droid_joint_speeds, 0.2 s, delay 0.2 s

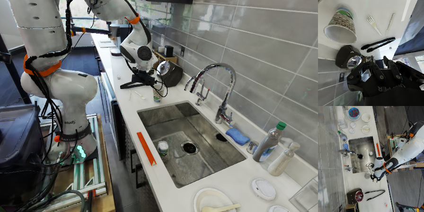R joints 62 -1 -27 -144 100 152 -123, 416 362 365, 20 73 -65, -93 35 10, 43. Camera 123 -592 803, 34 75 -57, 93 -37 6

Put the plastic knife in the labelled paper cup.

[0.18, 0.20, 0.18, -0.03, -0.36, 0.35, 0.53, 0.52]
